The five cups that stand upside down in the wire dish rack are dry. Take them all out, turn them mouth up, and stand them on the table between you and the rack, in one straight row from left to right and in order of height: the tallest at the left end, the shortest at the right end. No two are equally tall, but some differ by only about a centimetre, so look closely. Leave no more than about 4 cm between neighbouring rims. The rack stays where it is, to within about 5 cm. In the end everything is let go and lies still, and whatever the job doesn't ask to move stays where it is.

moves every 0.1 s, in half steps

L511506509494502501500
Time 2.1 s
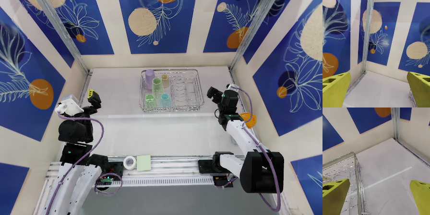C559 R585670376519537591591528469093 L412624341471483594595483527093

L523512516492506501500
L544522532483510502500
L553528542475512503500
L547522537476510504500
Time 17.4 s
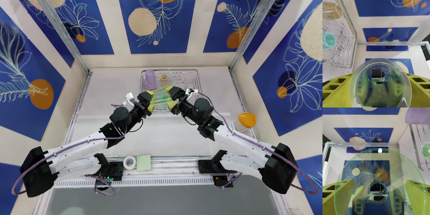C559 R504642352426503567502600498079 L491642348562500579499400500068

R503490502502502501460 L507498495
R503490502502502501460 L507496495
R504492501 L507498495500504500526
R504492501 L507498495500504500526
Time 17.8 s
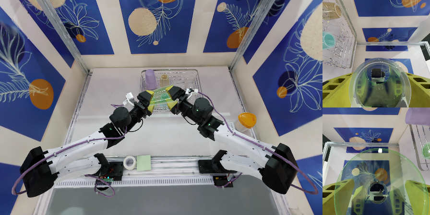C559 R504642352427504568503600498079 L492641348562499578498400500081

R504492501 L507500495500504500523
R500486497 L502508497
R500484497503498505490 L501512498
R500484497503498505490 L500512500
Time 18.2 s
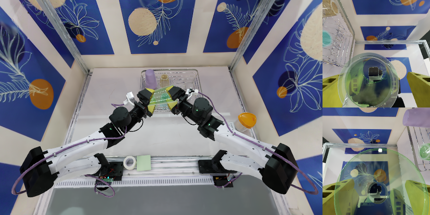C559 R504643352427505569504600497079 L492640347563497577497400499093

R500484497503498505490 L500512500
R508486499505498504490 L491512495
R514486501505498504490 L480512490
R530488504505496504490 L459512475
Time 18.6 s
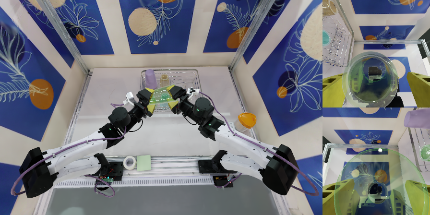C559 R506641353428503570503600498079 L491638346564495577496400497093

R545496508 L439520464496498505500
R537514499506490492490 L430538465493498512500
R521536483508484483490 L430554475490498520500
R492566465514476470490 L450572509488500534500
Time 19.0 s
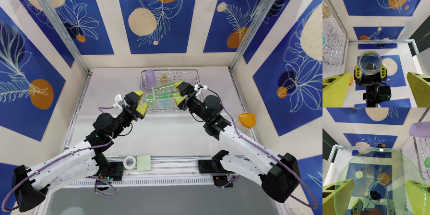C559 R513637355429498570503600506079 L481633340563489576491401492093

R478586457517472462490 L468586534488504547500
R472590452521472458490 L489594560488508557500
R468584450526470457490 L501582570492514562500
R468576447531470458490 L509566576494518562500
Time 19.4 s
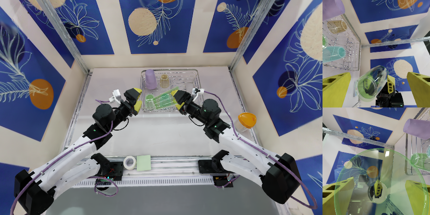C559 R511646350423505564520597517079 L477641350564505576514401495093

R466576443532470456490 L510552574499520560500
R467576441532470456490 L505548571500520558500
R469576442532470456490 L504548572501520560500
R472580445530470455490 L500554574499518560495
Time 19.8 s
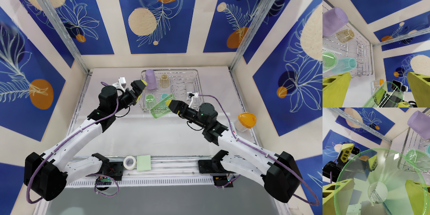C559 R506652344418509556534587536079 L479644364567520572538408490092

R473588443529472454490 L496560576499516560495
R473594443527472453490 L492562575497516562500
R476598443527472453490 L489566575496514560500
R478598447527474453490 L486566576496514560500
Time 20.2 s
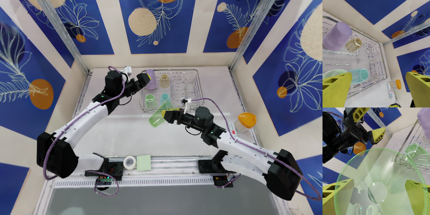C559 R502659336414516548543572555079 L480647378565534569560422483088

R481600450527476450490 L485568574494514562500
R480602451527478450490 L482570575493512561500
R485608455525480449490 L479572575492512562500
R477610464525482449490 L475576574492508562500
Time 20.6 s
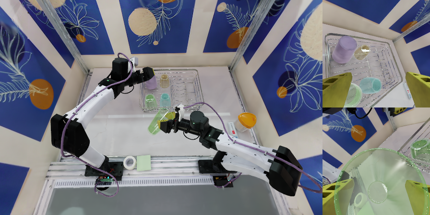C559 R497665329411523540546553571079 L482649391561546565575439474088

R470610471525482446490 L469578575492508565500
R450598486522484449490 L464580568492504562500
R434574499523486455490 L462580564490504558500
R433542511523488465490 L462578549488500551500
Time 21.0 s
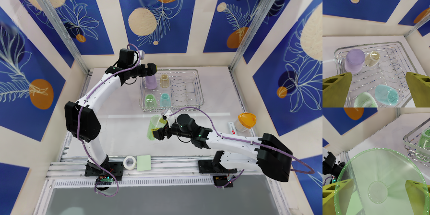C559 R488677326415539535548533581079 L482652404552556564585459467088

R428526517524490473490 L464582543487500548500
R427528519522490472490 L466586537487500548500
R422538518519490469490 L470590538487500548500
R449538510513492474490 L473582525486498540500
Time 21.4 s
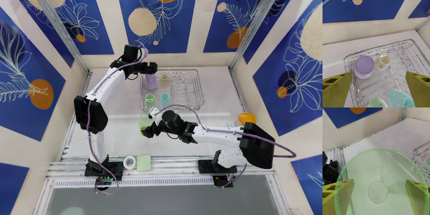C559 R475676329416542535546519587079 L481657412544562565590474464088

R458540508513492474490 L475582519486498537500
R462544506510494475490 L479580514486498534500
R457546507508492473490 L486576514487498533500
R462548503507494475490 L487576510486498530500
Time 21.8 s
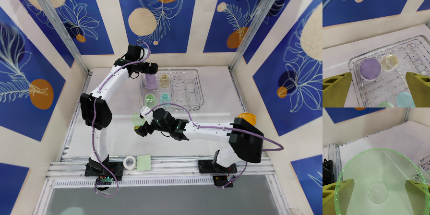C559 R467676331418545536544509589079 L481661416538566565591484463088

R473548502506494477490 L485576506485498529500
R481548498503496480490 L480570502486496524500
R484546498500496480490 L480564502487496523500
R487546497499496482490 L480562500485496522500
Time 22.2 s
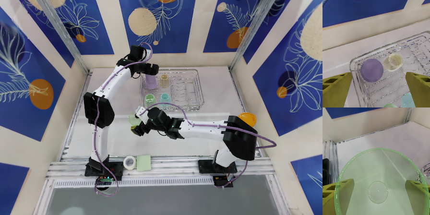C559 R463676332419547536543504590079 L482663418535568565592490462088

R486546499499496482490 L483562502485496522500
R487546497499496482490 L484564500485496522500
R485548496499496482490 L483566499484496520500
R489548494498496483490 L482566496485496519500
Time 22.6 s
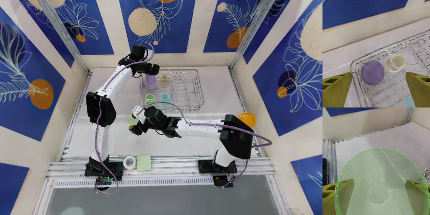C559 R461676333420548536542501591079 L482665419533569565592493461088

R495548493497498485490 L481560495485496516500
R501548493497498485490 L479558494485494516500
R501546493496498486490 L481556492483494515500
R501544493497498488490 L481556492484494513500
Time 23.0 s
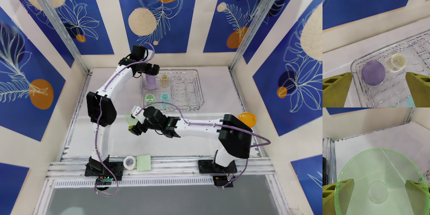C559 R460677333421549536542500591079 L482665419532569565592494461088

R501544493497498488490 L481556492484496513500
R502538494496498489490 L483552492486496512500
R504526495496500492490 L488540493488498509500
R504512498 L491522495493498505500
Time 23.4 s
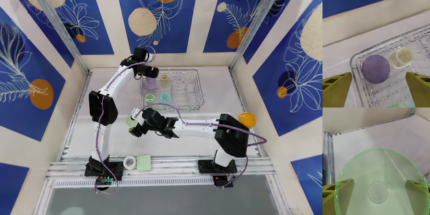C559 R461682332423553535541500591079 L480672418527575561593496463088

L495504496
L497494500
L500494500
L500494500
L500494500
L500494500
L500494500
L500494500
L500496500
L500496500
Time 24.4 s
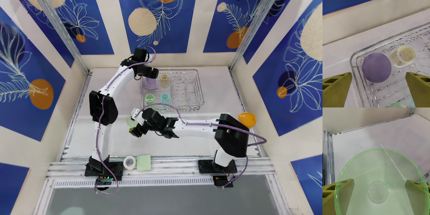C559 R461682332423554535541500591079 L480673418526575560593497463088

L500496500
L500492500
L502490501
L502490501
L502490501
R494510501 L500506510
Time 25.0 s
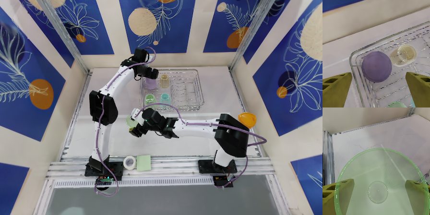C559 R461682332423554535541500591079 L480674418526576560593497463088

R490518500501500498490 L498522516
R484534500 L503546525
R478540503 L506566531
R481534505 L510568533
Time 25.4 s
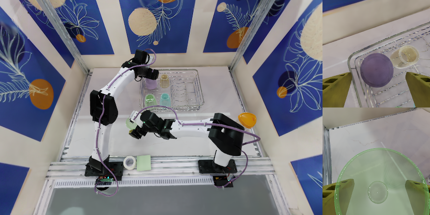C559 R459689332425557534541499591079 L481676420527574562593497463088

R486528504505500507490 L512578533
R491518505505500507490 L509576525
R495518503505500507490 L506564515495500503500
R496514502 L503548510
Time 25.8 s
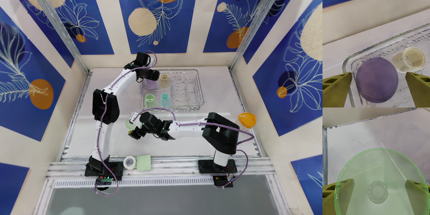C559 R458692332424555535541499591079 L482681422527573562593497463088

R500510500 L502540507
R500508500 L502542507
R503508500 L502542507495500503500
R503508500 L501540506493500502500
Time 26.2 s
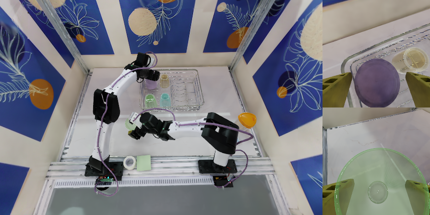C559 R457692332424554535541499591079 L482682423527573562593497463088

R503510500 L499530502
R503508500 L499508502
R501506498 L499490502
R503506500500500500515 L502486501503500500460
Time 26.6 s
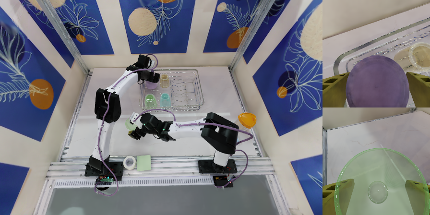C559 R457692332423553536541498591079 L482688423526576560593497463079

R503506500500500497515 L502486501503500500460
R503506500500500497514 L500488500503500500460
R503508500 L502488501501500498460
R503508500 L502488501501500498460
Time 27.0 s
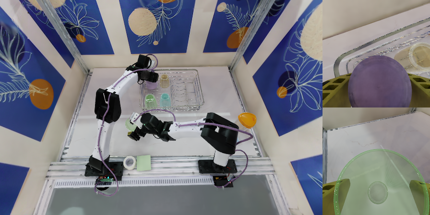C559 R457692333423552536541498591092 L482688423526576560593497463069

R503508500 L502488501
R509500495 L500476500504500498490
R516494492 L500464497
R535476484497500500500 L498436493510500497490
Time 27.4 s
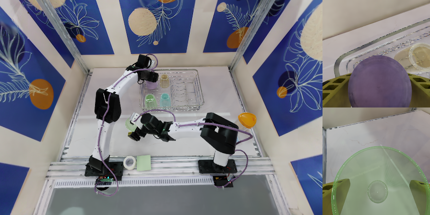C559 R458693332424554536541498591092 L482687423526576560593497463069

R549454477496502502500 L496406489514500496490
R559412473491504511500 L495376483518500494490
R557378473490508520500 L492348478520500490490
R561380477482512526500 L490344467519496482490
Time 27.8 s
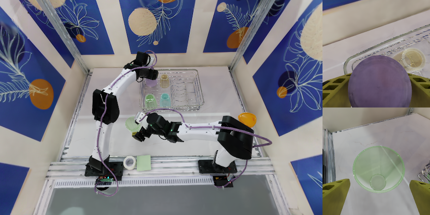C559 R466682329422550537543501590092 L481677422528572564593497463069

R567402479475514526500 L489358459517494475490
R574438487465516528500 L488388444510488462490
R578458495461518530500 L487420436503486454490
R579466504459520536500 L491436437501484444490
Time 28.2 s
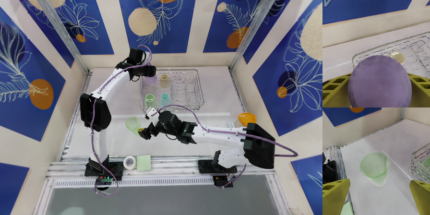C559 R477673328419544539551517585092 L479664413533566567594487468069

R573458501459518542500 L493434444504484440490
R566444501459518549500 L497424446507482437490
R560432501461518553500 L499416446509482433490
R560428501464516556500 L502412446510482432490
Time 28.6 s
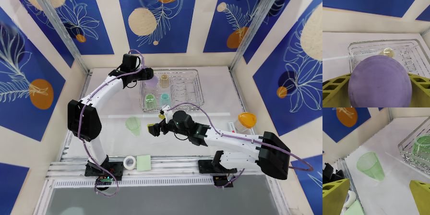C559 R489670330418538543556540572092 L477661403541560569591464478069

R561432500464516556500 L502416443510484432490
R561436500465516554500 L503422441510484432490
R560436499463514553500 L503428441509484433490
R561438500463514553500 L506430438509484433490
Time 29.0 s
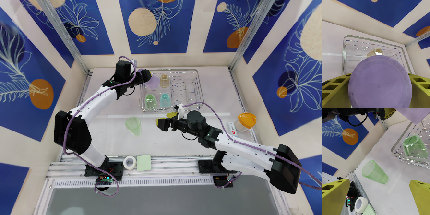C559 R499664332417526549553563557092 L476656393547548573580441488069

R564440500463514553500 L510430436509484433490
R564446497463514553500 L512430436510484432490
R563448494465512551500 L518432432510486432490
R563452494463512550500 L518434432512484433490
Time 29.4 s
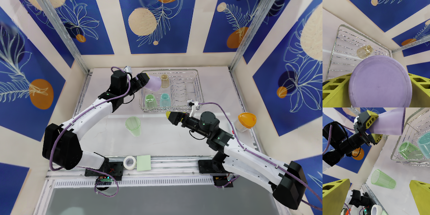C559 R510657335419514557542581540092 L477653383553536577561421494069

R563458494463512547500 L515436433511482435490
R554466499461510546500 L511438435511480435490
R543472503460510545500 L508438435509478433490
R508474522461508540500 L506442438508476435490
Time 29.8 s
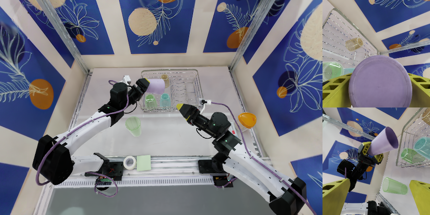C559 R519650338423505564526594523092 L481650371554523581540408499069

R477470535462506539500 L503444441508476435490
R473460535474506533500 L497448459508478448490
R465444541484508533500 L492454468509480453490
R470422538495510532500 L490456474508482461490
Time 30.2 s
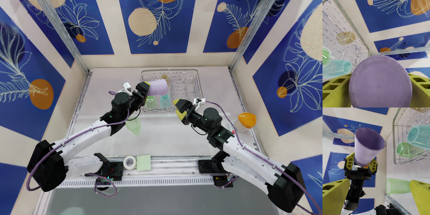C559 R514656343425513564519598502092 L484647365552513585521402502069

R470406538501510534500 L490462471509484463490
R476410534504510531500 L490464474508488468490
R481420528503510528500 L487466477508488471490
R487430520504508524500 L486470482507490475490
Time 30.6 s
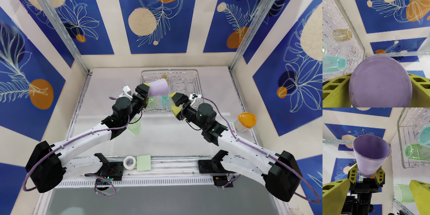C559 R509651349427510567512599498092 L484646362549508587511401502069

R489432517505506522500 L488472483507492478490
R492436517505506519500 L488474483508492481490
R490438515505504519500 L491476483508494481490
R490438513505504519500 L492478481506494482490
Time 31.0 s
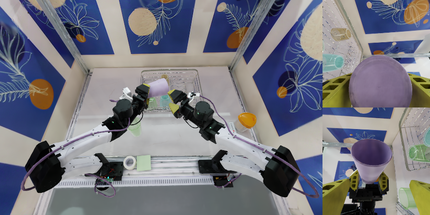C559 R507649351428509569509600497092 L485645360547505588507400502069

R490438513505504519500 L489478481506494482490
R490440510505502517500 L488476483506494482490
R495442506506502515500 L487478487508496483490
R498444503506502515500 L487478490507496485490
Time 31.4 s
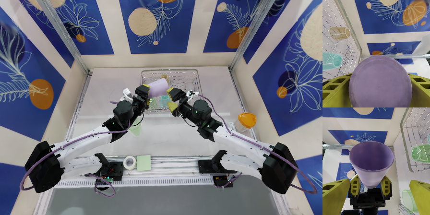C559 R505648353429508570507600496092 L485645359546504589504400502069

R500448500507500513500 L489480489507498488490
R500448500507500513500 L489482489506498489490
R500448500507500513500 L492484491505498491490
R500450500507500513500 L497488495503500492490
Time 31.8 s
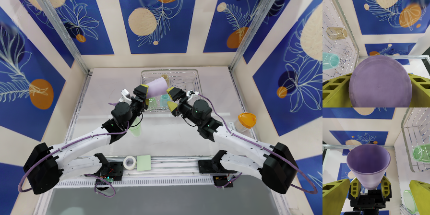C559 R505646353429506570505600496092 L484642358545500589500400500069

R500456500507500511500 L498494499
R501470498504500508500
R502484497
R502492497
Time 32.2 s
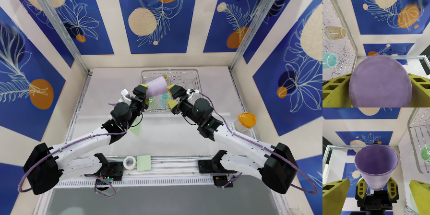C559 R505643353429502570501600498092 L484642358545499589498400499069

R502494497
R502494497
R502494497
R501498498
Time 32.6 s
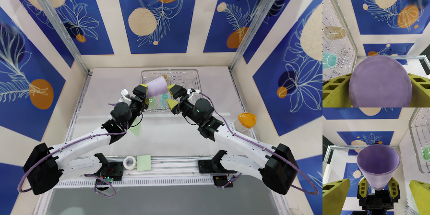C559 R505641353429501570500600499092 L484642358545499589498400499069

L501504498
L501504498
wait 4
R500504500
R500504500
R498504499 L507502495
R497502498501500496500 L513500490500504500490
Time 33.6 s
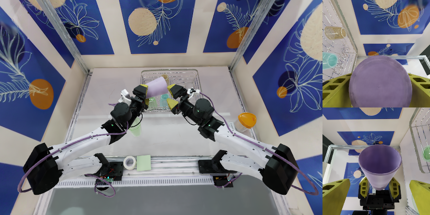C559 R505641353429501570500600499092 L484642358545499589498400499069

R494502495 L526500480500508500490
R494502495 L539500470500514500490
R497504498 L547500460500516500490
R500506500502502494500 L548500459500518500490
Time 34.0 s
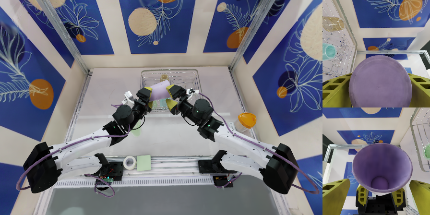C559 R504641352428501570500600499092 L489642354551499586498400499069

R502506501502502494500 L541500464500516500490
R502504501 L534500470500512500490
L522500482500508500490
L514498488
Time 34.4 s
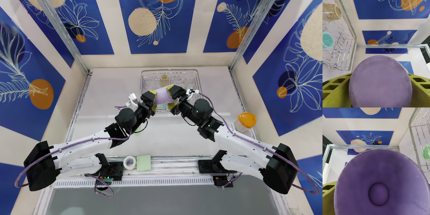C559 R504641352429502570502600499092 L494642348557499582498400500069

R500500500501500498460 L507500495
R500500500500500500460 L505498497
R500498500500500500460 L505500497
R500498500500500500460 L505500497
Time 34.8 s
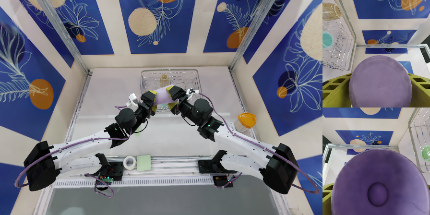C559 R504642352429503570503600499082 L495642348558499582498400500069

R500498500500500500460 L505500497
L505500497502502501525
L505500497502502501525
L504500498502502501522
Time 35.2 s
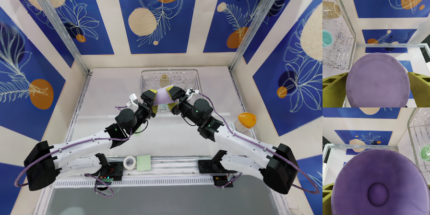C559 R504642352429504570504600499082 L495642348558498581498400500092

R500494500
R500494500
R500494500
R509494502 L490502497
R515494504 L481502488
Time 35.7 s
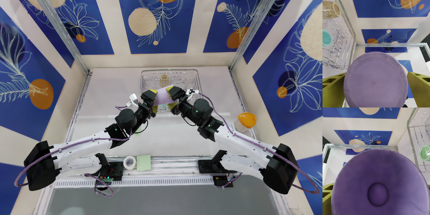C559 R504642352429504570504600499082 L495641347559498581498400499093

R532494508 L466506478499502504500
R548498510 L454512471500504510500
R551512500506494492490 L464528484500510523500
R540534485508486483490 L478548503499514537500
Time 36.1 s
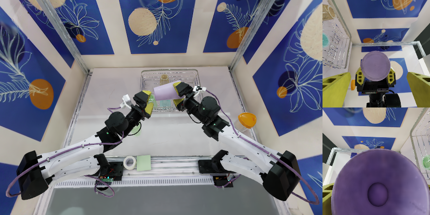C559 R513637355432498574502600504082 L488637344560493580497400494093

R522566466512478471490 L502566520498520552500
R509590456514474463490 L515574522497528559500
R500598449518472455490 L524566524500532558500
R499592446520472455490 L529554525503534558500
